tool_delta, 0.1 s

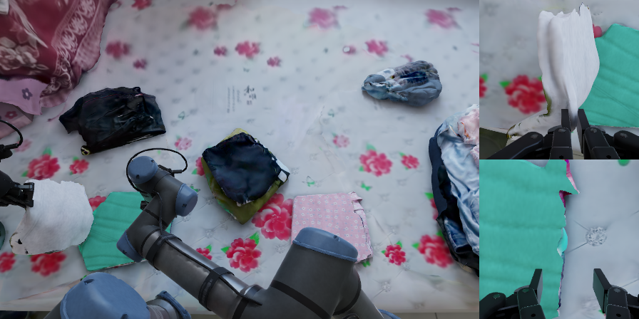R -252 966 305, 1 100 -8, 100 0 4, 51. L -599 759 272, 0 100 0, 96 0 26, 9. Camera 1062, 0 88 48, 100 0 0

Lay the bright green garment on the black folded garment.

R500500511500500500499 L500500500500500500491
